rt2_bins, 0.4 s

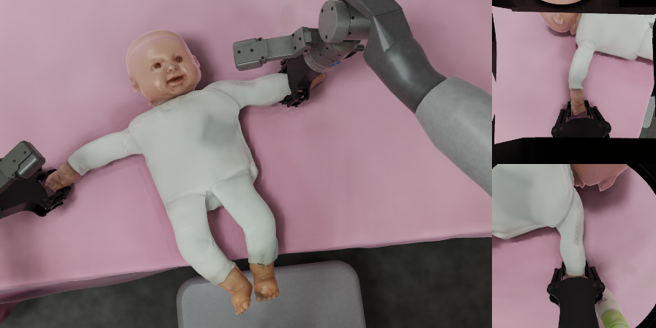R 522 -66 17, 0 31 -95, 100 0 0, 43. L 401 355 17, 33 -54 -78, -83 -56 3, 32. Camera 185 51 1018, 20 -3 -98, -13 -99 0

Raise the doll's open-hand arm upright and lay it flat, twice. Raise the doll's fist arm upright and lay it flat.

0 127 129 131 124 127 129 128 128 129 132 128 126 128 155
